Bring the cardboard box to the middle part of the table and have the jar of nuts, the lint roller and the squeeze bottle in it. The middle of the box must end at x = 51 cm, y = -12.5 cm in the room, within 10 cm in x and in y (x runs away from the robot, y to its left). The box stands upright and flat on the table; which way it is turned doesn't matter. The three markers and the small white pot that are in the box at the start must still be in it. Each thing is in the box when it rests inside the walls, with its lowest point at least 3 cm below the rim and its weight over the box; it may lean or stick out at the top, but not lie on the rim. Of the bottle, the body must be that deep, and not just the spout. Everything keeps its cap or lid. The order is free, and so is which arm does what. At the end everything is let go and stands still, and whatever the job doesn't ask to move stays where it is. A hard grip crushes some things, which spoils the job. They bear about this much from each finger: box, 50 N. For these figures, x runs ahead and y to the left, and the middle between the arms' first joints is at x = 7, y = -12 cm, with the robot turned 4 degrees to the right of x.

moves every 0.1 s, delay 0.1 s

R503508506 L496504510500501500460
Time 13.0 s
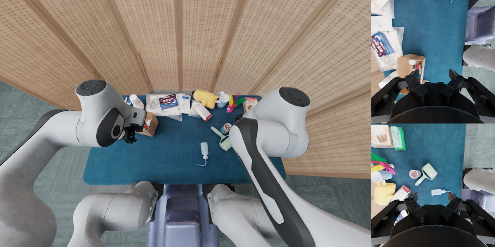C568 R561646288498600499494499400085e555560171 L436648292498600496494496400085e431559177

R505515511 L491509521500501500460
R509525518500498500500 L486515533501502500460
R512534523 L480520542500503500469
R514538523499497499500 L478522544499504500479
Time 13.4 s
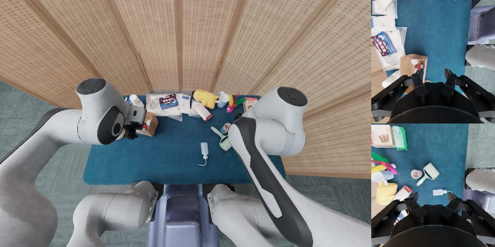C568 R561649292498600501494501400085e556558175 L434649297499600499493499400051e431557182

R516542524498497499500 L477523547498504500488
R517542524498496499500 L477524548499504500500
R517540524498496499500 L477523548499504501500
R517540525499496498500 L477523548499505501500
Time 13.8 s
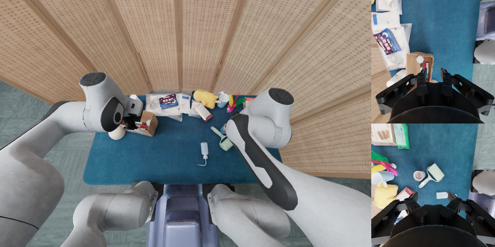C568 R564658298498600501496501400085e556555185 L429654308500600499491499400040e431554194

R517539527499496498500 L477523548499505501500
R517537528499496498500 L477523547499505501500
R517536528498496499500 L476523548499504501500
R518536528498497499500 L476524548499504501500
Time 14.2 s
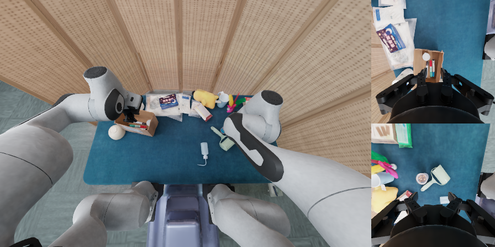C568 R567668305498600501498501400085e557552198 L424659320500600499488499401040e431552209

R517535527498497499500 L478523546500504501500
R514527521499497499500 L483519536500504500500
R512524519499497499500 L486517531500503500500
R511520516499497499500 L488514527
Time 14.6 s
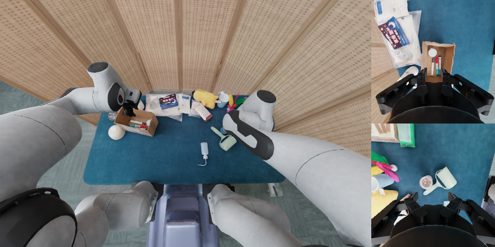C568 R570677312499600500500500400085e559552211 L418665331499600500485500401040e430553223

R510517514 L489512525500503499500
R510516513 L490511523
R509514511 L491511520
R508512509 L494510517
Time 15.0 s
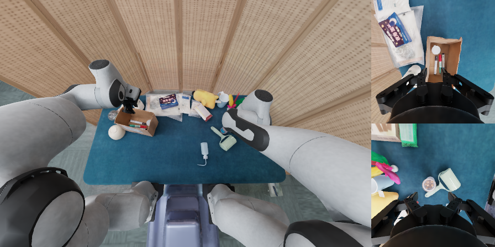C568 R571681314499600500501500400085e559552217 L416667336499600500484499401040e430553229

R507511508 L495509515
R507511507 L496509514
R507511507 L495508514
R507511507500498499500 L495509514
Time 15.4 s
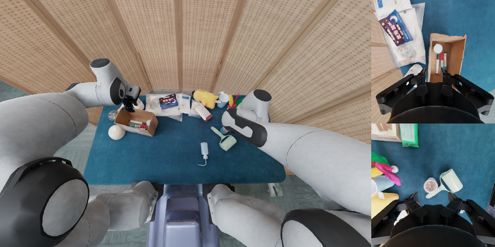C568 R572683316499600500501500400085e559553220 L415668339499600499483499401040e429554232

R506510506 L496508512
R506508505 L497507509
R505506504 L498506507
R505505503 L498505506
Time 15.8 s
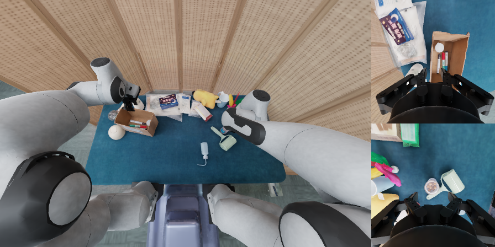C568 R572684317500600500501500400085e560553222 L414669341499600499483499401040e429555234

R505504503 L499505505
R505504502 L499505505
R505504502 L498505504
R504504501 L499504503
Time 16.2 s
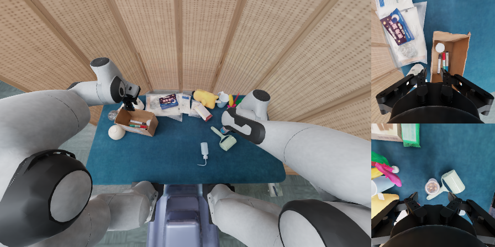C568 R573685317500600500502500400085e560553223 L414669342500600500483500401040e429555235

R503502501 L499502502
hold
hold
hold
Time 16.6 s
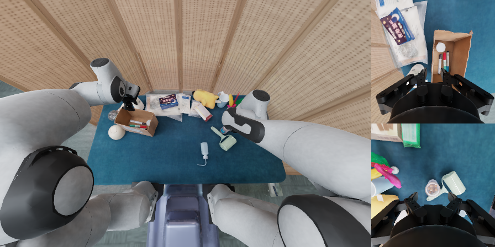C568 R574685318500600500502500400085e560553224 L414670343500600500483500402040e429556237

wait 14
R499510500 L502513500500502500500
R499521500 L503527502500504500500
R499533500 L504541503500504500500
R499543500 L504552504500504500500
R499542500 L503550505
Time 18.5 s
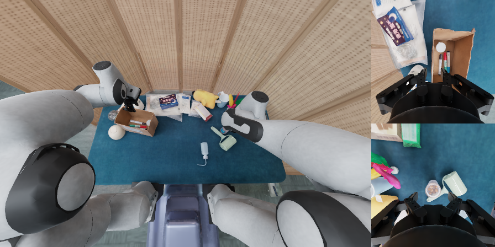C568 R574689318500600501503501400085e560554226 L414675342500600500480500402040e429556239

R498537501 L502544505
R498526502 L501529505
R498516502 L501517505
R497509503500500501460 L501508504501500500460
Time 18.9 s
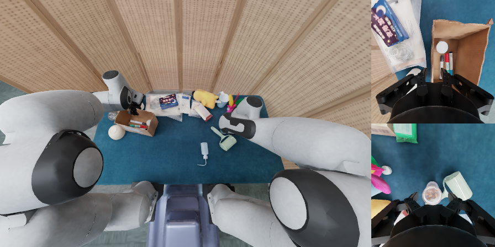C568 R574698317501600499503499400085e561556233 L414687342500600499479499402040e429559245

R497505503501500501460 L502504504501500500460
R497504503501500501460 L502504504501500500464
R497505503501500501460 L502504503501500500474
R497505502500500501460 L502504503501500500484
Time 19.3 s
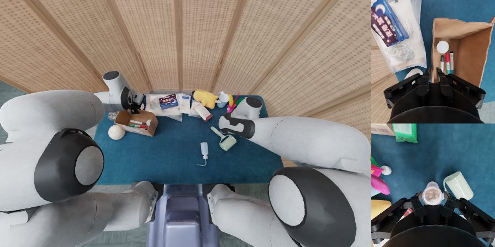C568 R574698318501600500503500400058e561556234 L414687343500600499479499402011e429559246

R497505501500500501460 L501504502500500500494
R497505501500500501460 L501504501
R497505501500500501460 L501504501
R497505501 L501504501
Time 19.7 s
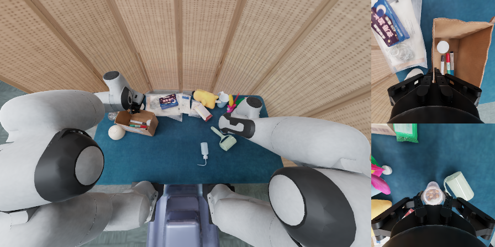C568 R574698318501600500503500400053e561556234 L414687343500600500478500402004e429559246

R497505501 L501504501
R497505501 L501504501
R497505501 L501504501
R498505500 L501504501
R498500500 L504491499
R498496500 L507479497
R498488500 L520473492500491500496
R498479500 L532468486500483500496
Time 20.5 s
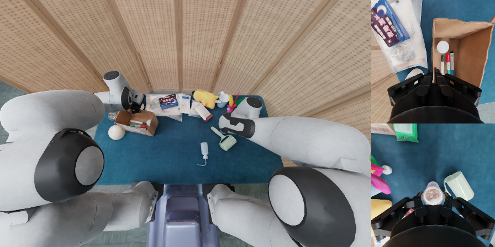C568 R574698318500600501503501400053e561556234 L415687344500600500479500402004e429559245

R498479500 L528470485499484500496
R497469499499499500490 L528473479499481500496
R497461498 L524477475499477500496
R498453497 L520481474499473501496
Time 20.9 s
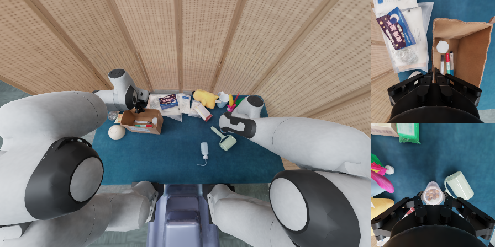C568 R574695319500600501503501400053e560556232 L425682342501600501494501400004e431557241

R499448496 L518483474498472501496
R497447494499498500490 L516484475499471501496
R496448492 L514485476499471501496
R491451488 L513485475499470502496
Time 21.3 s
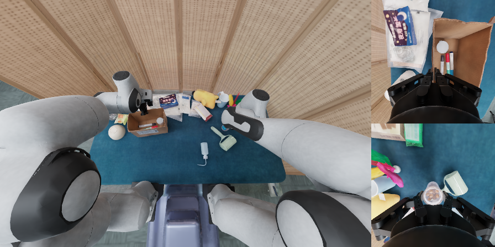C568 R573683320499600501504501400053e560553223 L432682337501600500524500403004e432556237

R487453486499498499490 L514486474499470502496
R482457482 L516486472500470502496
R478460480498498499490 L517486471500471502496
R475466477 L517487471500471502496
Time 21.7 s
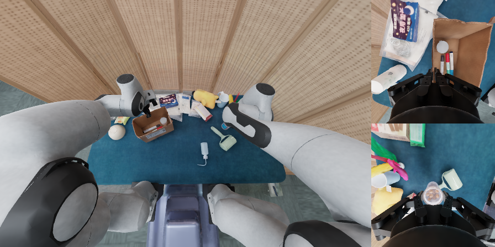C568 R569674318499600501507501400053e559552216 L437682333502600499548499412004e433555234

R473470475 L516487471501471502496
R471474473 L516488471501471502496
R470476471499501498490 L517488471501471502496
R470476469 L518488470501471502496
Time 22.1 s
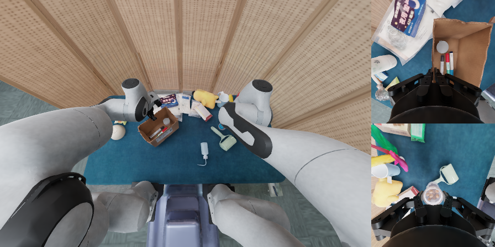C568 R561667315499600500510500400053e557552208 L443682326502600498570498429004e434554229

R470476469 L520489470502470502496
R471476469 L521489470502470502496
R472476469500502499490 L521490469502470502496
R472477469 L522490469502470502496
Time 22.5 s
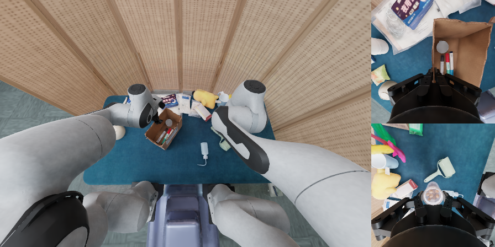C568 R551663310499600500511500401053e556552201 L450682319501600498587498451004e435553224

R473477470 L524490469502470501496
R473477470500502499490 L526491468502470501496
R473478470 L527492468502470501496
R475478471 L525493470502471501496
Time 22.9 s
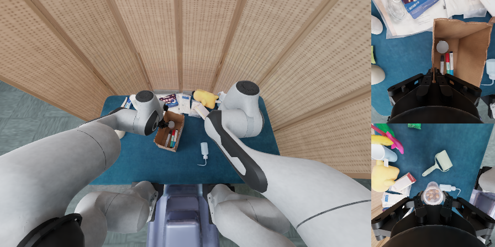C568 R542658305499600501512501401053e556553194 L459683311500600498597499478004e436552218

R477480472499502499490 L522494473502473501496
R486484476 L513493481502480501496
R488485478 L508495486502484501496
R490487479499503498490 L504496490502486501496
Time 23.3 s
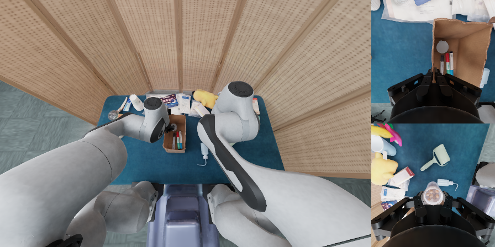C568 R534654301499600500514501401053e556554189 L466684304500600498600500500004e437552215

R493489481500503498490 L502495493502489501496
R494489482500503498490 L501498493502493501496
R495489483500503498490 L501499494502495501496
R497490483499503499490 L501501495502496500496
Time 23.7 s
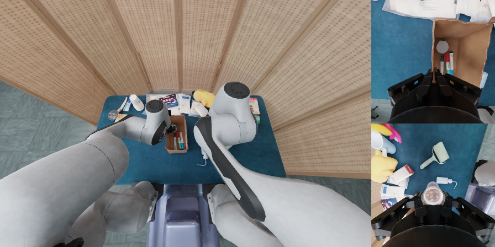C568 R531653299499600501514501401053e556554187 L467685302500600498600500508004e437552214

R498491485499503499490 L501500496502497500496
R500491485499503499490 L501501497
R500492486499503498490 L501503497
R500492486499503498490 L502505497
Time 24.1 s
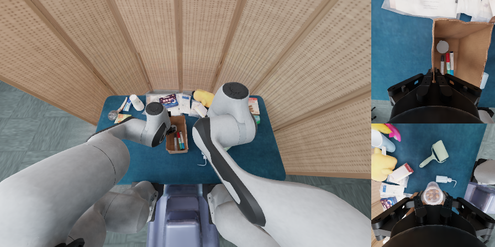C568 R529652298498600500514501401053e557555185 L467687301501600500600499510004e438552214

R500492487500503498490 L502505498
R501492487500503498490 L502504498
R502492488500503498490 L502504498
R503492488499504498490 L502504498
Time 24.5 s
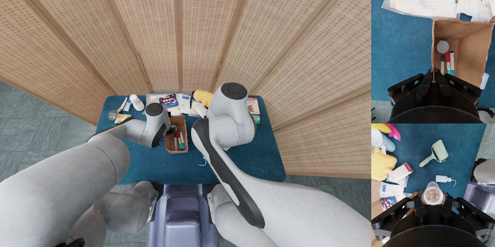C568 R528652297499600500515501401053e557555185 L467687301501600500600499510004e438552214

R504493488499504498490 L502504498
R504493488499503499490 L502504498
R503493490 L502504498
R503495493 L502504498
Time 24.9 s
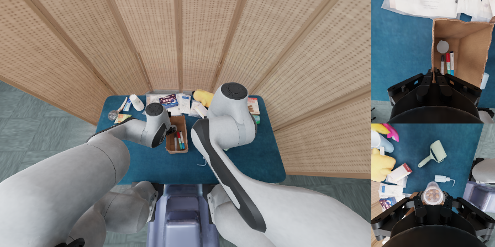C568 R528651296499600499513500401053e557555184 L467687301501600500600499510004e438552214

R502498496 L502504498
R501501498 L502504498
R501502500 L502504498
R500502501 L502504498
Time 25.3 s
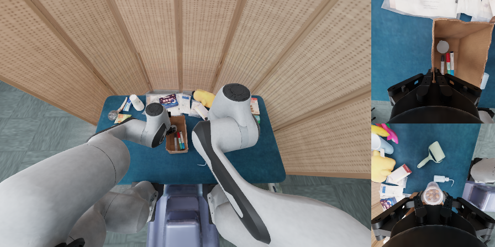C568 R529649294499600500512500401053e557556181 L467687301501600500600499510004e438552214

R500501502 L502504498
R500501503 L502504498
R500501503 L502504498
R500501503 L502504498
R500501503 L502504498
R500501503 L502504498
R500501503 L502504498
R500500503 L502504498
R500500503 L502504498
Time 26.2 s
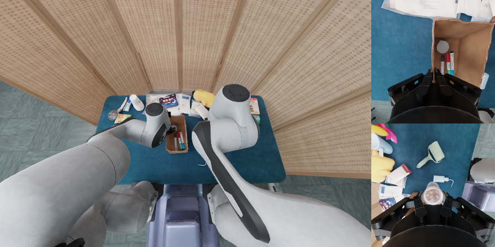C568 R529650293500600499512499401053e557556181 L467687301501600500600499510004e438552214

R500499503 L502504498
R500498503 L502504498
R500498503 L502504498
R500498502 L502504498
L502504498
